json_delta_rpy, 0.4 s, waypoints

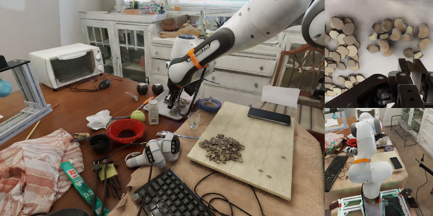R 773 -169 38, 23 -10 -97, -3 99 -11, 12. Camera 382 535 501, 46 -73 -51, -85 -53 0

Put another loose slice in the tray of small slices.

{"arm": {"position": {"x": 10.1, "y": 15.7, "z": -7.8}, "rotation": {"roll": 2.7, "pitch": 0.4, "yaw": 0.0}, "grip": 0.30}}
